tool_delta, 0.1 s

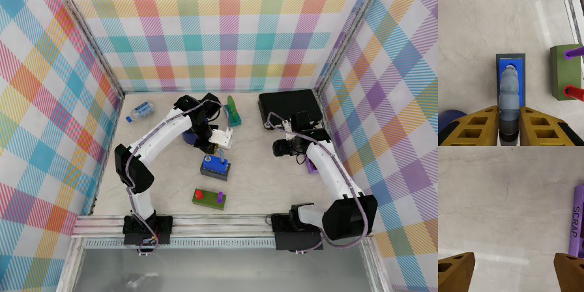R 269 798 443, -4 93 37, 99 -1 13, 69. L -29 746 418, 32 94 -10, -31 1 -95, 15. Camera 967, -1 87 50, 100 1 0

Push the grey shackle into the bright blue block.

R500500500500500500501 L498501506500500499485
